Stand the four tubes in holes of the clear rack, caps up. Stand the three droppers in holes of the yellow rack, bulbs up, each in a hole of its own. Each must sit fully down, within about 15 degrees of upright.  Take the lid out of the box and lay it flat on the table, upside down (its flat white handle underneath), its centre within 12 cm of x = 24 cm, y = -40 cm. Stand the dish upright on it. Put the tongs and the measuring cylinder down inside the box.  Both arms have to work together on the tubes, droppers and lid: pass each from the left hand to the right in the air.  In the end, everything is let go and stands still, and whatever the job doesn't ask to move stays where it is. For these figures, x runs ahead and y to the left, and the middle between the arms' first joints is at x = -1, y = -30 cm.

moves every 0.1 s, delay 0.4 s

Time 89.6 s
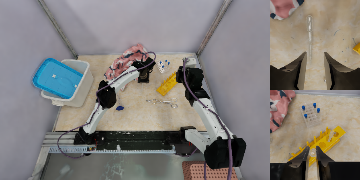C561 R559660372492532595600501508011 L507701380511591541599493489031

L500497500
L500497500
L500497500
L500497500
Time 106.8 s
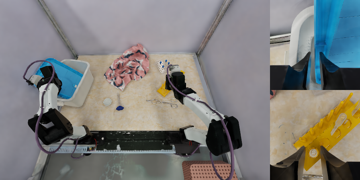C561 R549685369495557582600500506026 L356675345426566514517499599015

R498462478
R497469483501499501500
R495483488498499501489 L500500499500500500485
R494494490496499500489 L500500499500500500485
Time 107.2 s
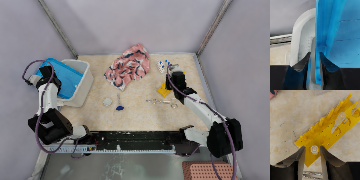C561 R548681366495558582600499507026 L355674345426566513516498599015

R493494492497499501492 L500499499500500500491
R492490495 L500498500
R492489496499499501500 L503491501501502501500
R492488497 L505483501503504502500
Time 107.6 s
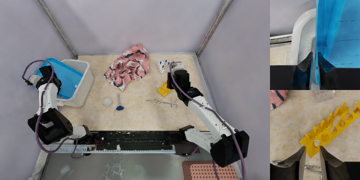C561 R547671363493554584600500509020 L355674345426566513516499599005

R492489498499499501500 L505468501504506505498
R493491498 L505454502505508508498
R495495497 L504453503506507509498
R495496497498499501500 L501446505507507511498
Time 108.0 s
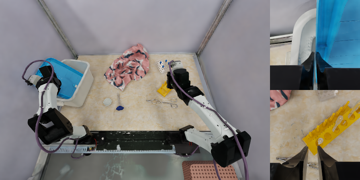C561 R545668362491555583599500510016 L355674345426566513516499599002

R495495497 L500444506507507512498
R494494498 L501444507506508511498
R492493498 L503440507506509511498
R492494498499499502500 L504437507506509511498
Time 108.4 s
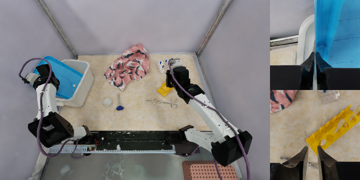C561 R543664362490555583599501512016 L355667343424563515519499598002

R493495497 L505437506506509510498
R494494498499499501500 L505437506506511509498
R493493498 L504438506506512507498
R493493498 L504440506505513506498
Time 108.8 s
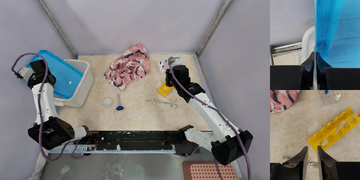C561 R542662362489555583599501513016 L354655344420557520523499597002

R493493498499499501500 L505442509505516503498
R493493497 L506446512503519501498
R494494498499499501500 L506458514502518500498
R493493498 L520471517500521498498
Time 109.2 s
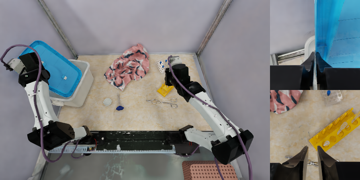C561 R540659362487555583599502514016 L353638345417550526530499596002

R493492498499499501500 L533481519500523497498
R491491498499498502500 L545488520500524496498
R491489498 L553491521501525496498
R491490497 L557493521502524496498
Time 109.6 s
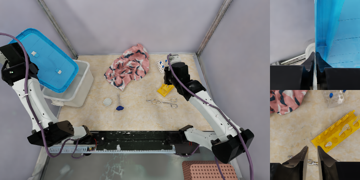C561 R539657363486555583599503515016 L353622345419547535539498592002

R490490497499498501500 L557492518503523496498
R490491497499498501500 L556490514505521497498
R492491497 L556488513507520497498
R491491497499498501500 L555490512508519497498
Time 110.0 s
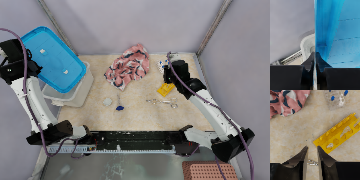C561 R537653363485554583599503516016 L362621348428552545554501584002

R491491497 L554495512508517497498
R492491498499498501500 L552500513507516497498
R491491498 L551506513506515497498
R492491498498499502500 L549508514505514496498
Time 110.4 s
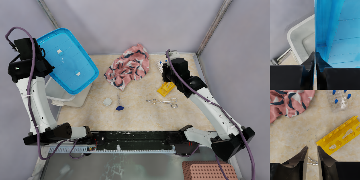C561 R535650363482554582598504518016 L375623352438557554567503574002

R490490497498498502500 L548507515506513496498
R491491497 L549504516507513496498
R490491496 L549504516508513496498
R490492496498498501500 L550503517508513495498
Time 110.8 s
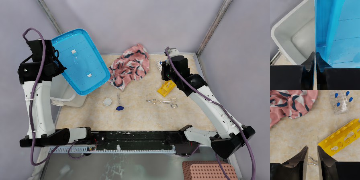C561 R532646363480553582598505520016 L392625355450558565580502560002

R490492496498498501500 L549503517508512495498
R492491497499498501500 L550502518508512494498
R491491497 L551504519508513494498
R488492497499498501500 L552507521506513494498
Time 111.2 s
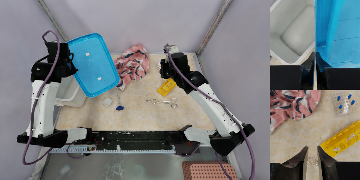C561 R530642363479553582597506521016 L404629357458560569587504549002

R484494498 L554510521505513494498
R477499500 L555509522505514494498
R471504502 L555509520505514494498
R477505501 L542504516505510494498
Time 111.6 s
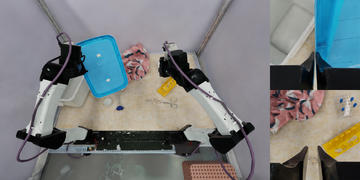C561 R527638363476553582597507524016 L418632360470560574593502537002

R480505502 L540503515505510493498
R484502503500503502500 L537502513505509493498
R483499503501502502500 L539502513505510493498
R484499503501502502500 L537502511504510493498
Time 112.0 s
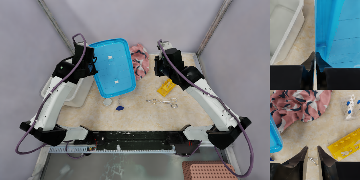C561 R520637364474553580596507527016 L431637364479561577597502525002

R487498503501502502500 L534503510504509493498
R491496503502502502500 L531502509504508493498
R493495503502502502500 L530501508504508493498
R494495503502502502500 L530501507503508494498
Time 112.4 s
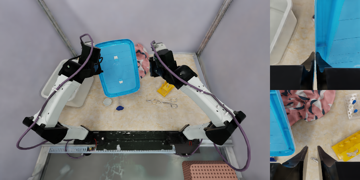C561 R515640364474555579596506527016 L437638366484560578598502519002

R493496503502501502500 L529501507503508494498
R493497502502501502500 L528501506503508494498
R494497502502501502500 L525498506504508493498
R495496502502501502500 L524497505504507493498
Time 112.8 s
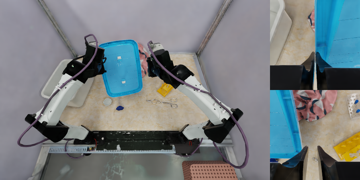C561 R513640364475555579596506526016 L441639368486560579599501516002

R496496502502501502500 L523498505504507493498
R496496502502501502500 L522498504503507494498
R496496502502501503500 L521499504503507494498
R496496502502501502500 L520499504503507494498
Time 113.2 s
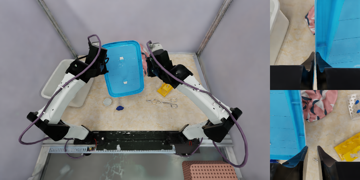C561 R512640365475555579596506526016 L444640368488561579599501514002

R497497502 L520498503503507494498
R499499501 L519498503503506495498
L519498503503506495498
L517498503503506495498
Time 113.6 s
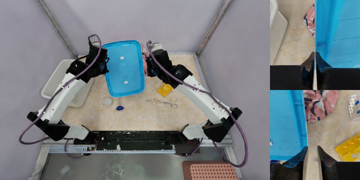C561 R511640365475555580596507525016 L445640369489560579599500513002

L512497503502504496498
L506496502502502497498
L502494501
L500495500
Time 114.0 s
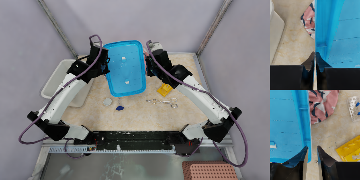C561 R511639365475553581597508525016 L447641369493560579599499510002

L499496499
L498497499
L498497499
L498497499
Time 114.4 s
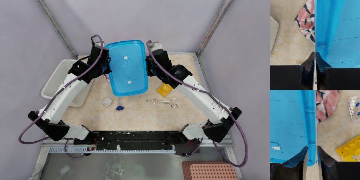C561 R511639365475553581597508525016 L450641370497560580600495508002

L498497499
L498497499
L498497499
L498497499
L498497499
L498498499
R501504504499501499500 L498497499
R502507509498502498500 L498498499
R501513517497503496500 L499498499
R499518524496503495500
R499515525496503495500
R500511521497503496500
R500503514
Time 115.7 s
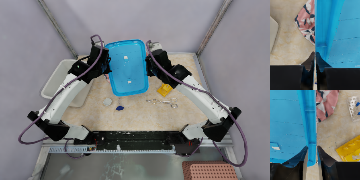C561 R510639365475553581597507525016 L450641370497559581600495507002

R501499508
R503498505
R503498505
R503498504
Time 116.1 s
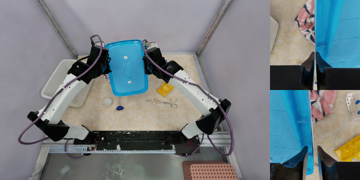C561 R509647373481559578598504521016 L450640370497559581600495508002

R502498504
R502498504
R502498504
R502499503
R502500502
hold
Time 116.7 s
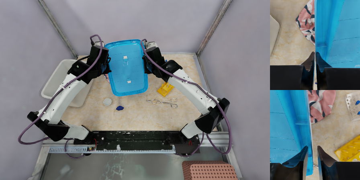C561 R509647374481559578598504521016 L449640370496559581600496508002

hold
R501501500500500499485
R501501499500500499485
R501501499499500499491
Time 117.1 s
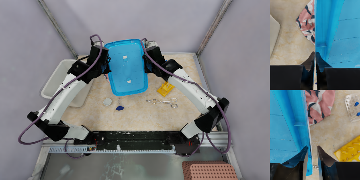C561 R509646375481559579598504520016 L449640370496559581600496509002

R502501500
R502501500
R502501500
R502501500
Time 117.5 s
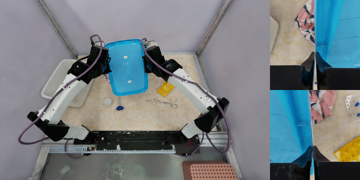C561 R509646375481559579598503521002 L450640370497559581600495508002

R502501500
R502502500 L499501500500500501515
R502502500 L499501500500500501515
R501502500 L499501500500500501514
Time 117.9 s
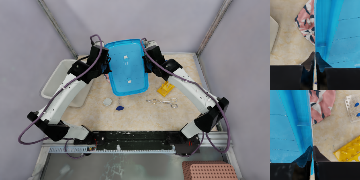C561 R509646375481559578598503521002 L450640370497559581600495508002

R497496500502500503499 L498502500
R493490500503499505499 L498502499
R493489500504499506499 L498502499
R494489501504499506499 L498502499
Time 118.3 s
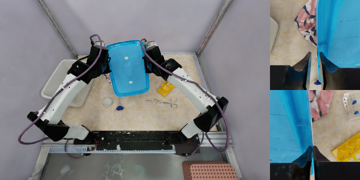C561 R511648375485562577598500520002 L450640370497558581600494508015

R495490501504499505499 L498502499
R496491500503499505499 L498502499
R497494498502499504499 L498498493
R498496497 L499494488
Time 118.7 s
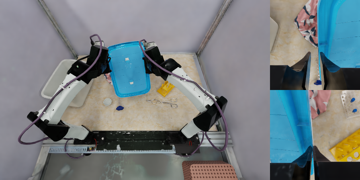C561 R511649375486562577598498519002 L450640370497558581600494508016

R500498499 L500493479498499501500
R502500501 L500493473497499500500
R512498506498501500499 L501507474494497499500
R522495509 L501523478491496498500
